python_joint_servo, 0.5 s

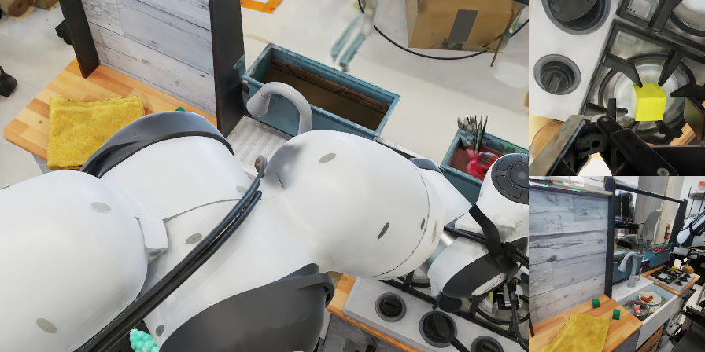R joints -32 72 0 -70 -7 156 36, 655 -416 68, 18 -16 -97, 87 48 8, 66. Camera 138 -318 949, 46 30 -83, 54 -84 0
arm.servo_j([-0.564, 1.258, -0.005, -1.224, -0.122, 2.724, 0.622])
arm.gripper.move(0.066)

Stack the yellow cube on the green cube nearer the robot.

arm.servo_j([-0.567, 1.328, -0.004, -1.133, -0.124, 2.726, 0.612])
arm.gripper.move(0.062)
